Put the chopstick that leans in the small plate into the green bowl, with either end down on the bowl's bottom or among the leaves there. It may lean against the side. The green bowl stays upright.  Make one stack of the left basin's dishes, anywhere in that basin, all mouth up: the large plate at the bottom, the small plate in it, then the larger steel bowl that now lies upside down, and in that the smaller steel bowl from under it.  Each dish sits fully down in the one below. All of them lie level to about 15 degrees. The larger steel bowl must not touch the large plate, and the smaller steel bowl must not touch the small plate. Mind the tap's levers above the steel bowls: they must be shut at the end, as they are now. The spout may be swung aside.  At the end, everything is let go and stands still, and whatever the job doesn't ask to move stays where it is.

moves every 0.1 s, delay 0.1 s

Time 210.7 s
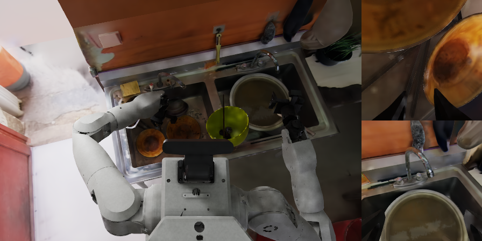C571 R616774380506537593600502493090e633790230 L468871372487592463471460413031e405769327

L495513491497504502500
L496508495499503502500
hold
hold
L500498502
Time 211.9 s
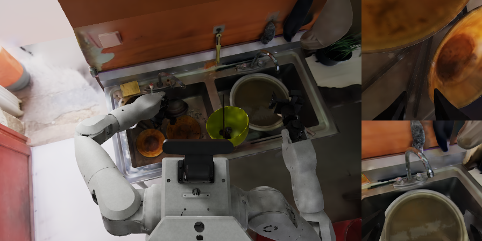C571 R616774380506537593600502493090e633790230 L466874371483591462469459414031e406773325

hold
hold
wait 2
L499505494498500501500
L499509489497500501500
L500510488497500501500
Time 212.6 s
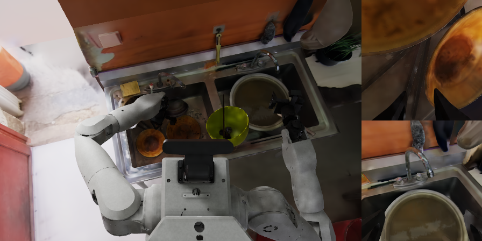C571 R616774380506537593600502493090e633790230 L466874371483591461469458415031e406773325

L501507492
L501506495e503509494
L501506497e502509494
L499509495
L499510493
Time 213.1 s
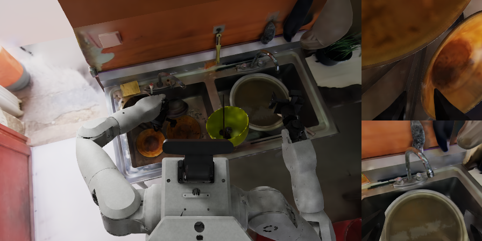C571 R616774380506537593600502493090e633790230 L466877368483590459470456416031e407776323

L499509495
L500508497
L501505498
L501503499
L501502500
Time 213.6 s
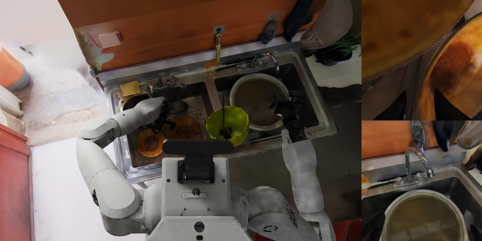C571 R616774380506537593600502493090e633790230 L465880365482589458470454416031e407778322

hold
L502501500
L502501500
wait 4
L499503499
L499505497
L499506496
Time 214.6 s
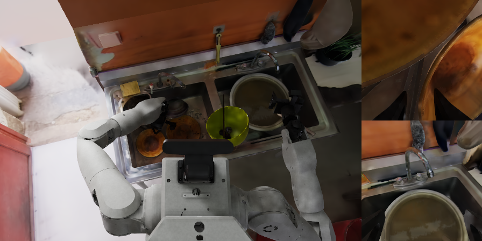C571 R616774380506537593600502493090e633790230 L465881365482589458469455416031e408778322

L499504497
hold
hold
hold
hold
L501499501500500500469
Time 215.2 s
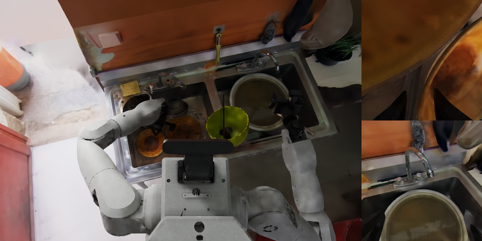C571 R616774380506537593600502493090e633790230 L465883364482589458469455416031e408778321

L501499501500500500469
L500499500500500500482
L501503503503500500493
L501504503502500500494
L500504503502500500494
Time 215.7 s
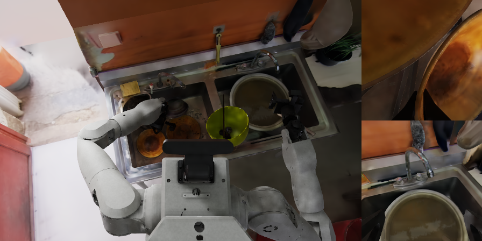C571 R616774380506537593600502493090e633790230 L465881363482588456470452418007e407778322

L501503503
L501503503
L500496499501500500494
L499489496499500501494
L496482495
L496479494
L496470497500498499500
L496460500501497497500
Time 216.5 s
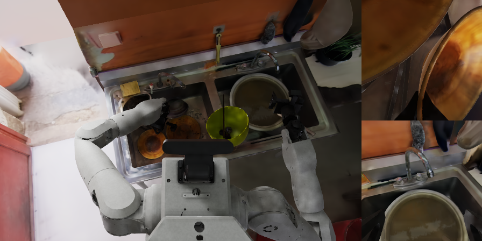C571 R616774380506537593600502493090e633790230 L466876361482588457469453417004e404776321

L501451503498493494500
L505446506495489491497
L505458504498486491497
L502472501502484492497
L500482496504483492497e473492481
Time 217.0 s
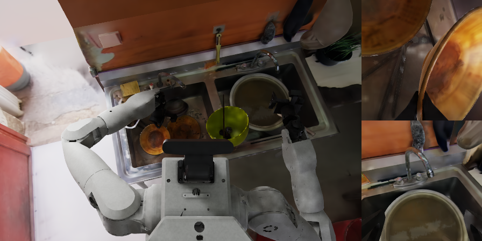C571 R616774380506537593600502493090e633790230 L471855365501590457476458412004e395769319

L500488490504483493497e473495477
L499488492505483494497
L501486494505482493497
L503487493504483492497
L502489491504483492497
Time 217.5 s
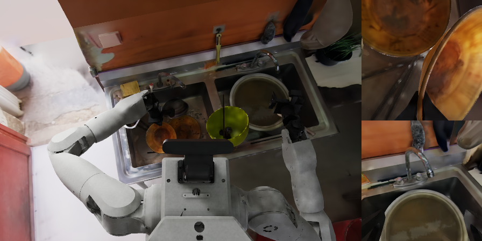C571 R616774380506537593600502493090e633790230 L474848365525593473500472404004e384769307

L502490490504483492497
L503490488503483492497
L503493488502483493497
L504494488502483493497
L506497488500484493497
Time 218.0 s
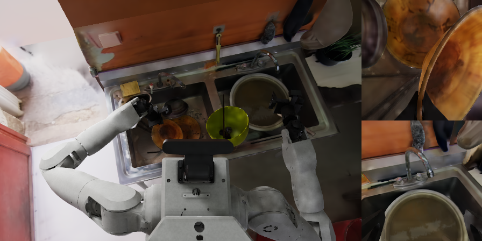C571 R616774380506537593600502493090e633790230 L476842366543590495527482405004e378774292

L507498487499483492497
L507501488498483493497
L509502488497482493497
L510505487495481492497e502512475
L514506486494481491497e503512477
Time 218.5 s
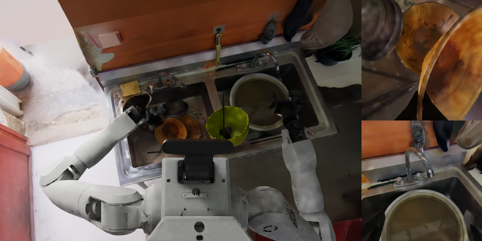C571 R616774380506537593600502493090e633790230 L477841365550586511552481417004e378781278

L512508486492483492497
L510507491493484492497
L514511489491484492497e511516481
L516514485489484491497e510513484
L514513488489485491497
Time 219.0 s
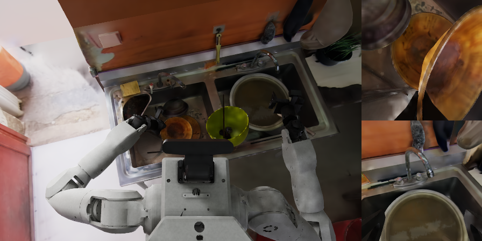C571 R616774380506537593600502493090e633790230 L481846361554582519573465441004e383789267

L510509497492484492497
L512512493491483492497e512512486
L515513489490483491497e508508489
L514512489489485491497
L508510498491483493497
